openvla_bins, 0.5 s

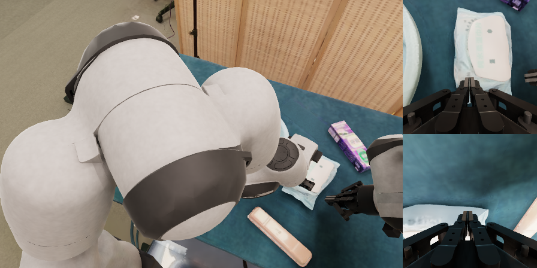R 378 192 779, -38 23 90, -65 62 -43, 1. L 279 135 810, 39 29 87, 74 46 -49, 1. Camera 823, 0 -55 -83

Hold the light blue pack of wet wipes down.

126 132 138 128 128 128 1 125 138 141 128 128 128 0
